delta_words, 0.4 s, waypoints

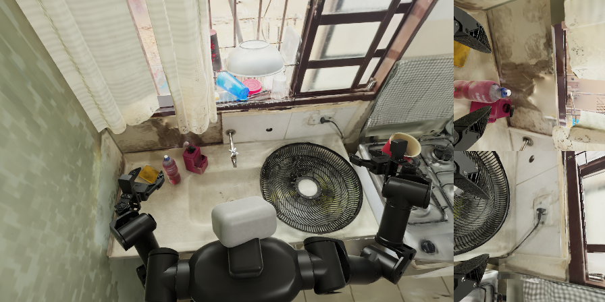R 563 960 641, -23 52 82, 97 8 21, 92. L -353 972 575, 17 28 94, 98 -1 -17, 92. Camera 1213, -2 83 56, 100 2 0

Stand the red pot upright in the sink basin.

R right 98 up 3 away 40 tipnear 5 cw 15 tipright 3
